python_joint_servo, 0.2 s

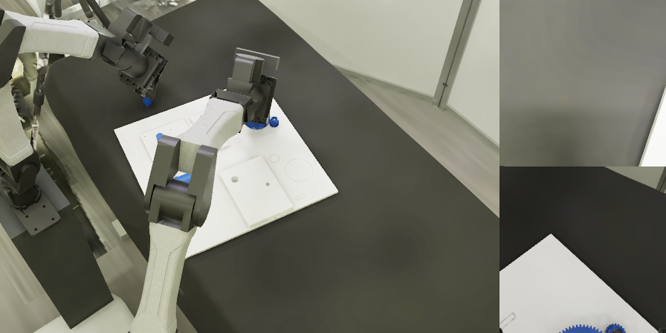R joints 33 133 108 -14 0 0, 507 85 69, 64 42 -64, 55 -84 0, 29. L joints 10 95 56 -19 0 0, 357 313 41, 52 10 -85, 18 -98 -1, 28. Camera -62 -598 1098, 37 45 -81, 78 -63 0
right.servo_j([0.579, 2.321, 1.882, -0.251, -0.001, 0.004])
right.gripper.move(0.029)
left.servo_j([0.167, 1.654, 0.976, -0.333, -0.008, -0.003])
left.gripper.move(0.028)

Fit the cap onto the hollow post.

right.servo_j([0.580, 2.329, 1.864, -0.236, 0.004, 0.007])
right.gripper.move(0.000)
left.servo_j([0.169, 1.674, 0.945, -0.297, -0.005, 0.001])
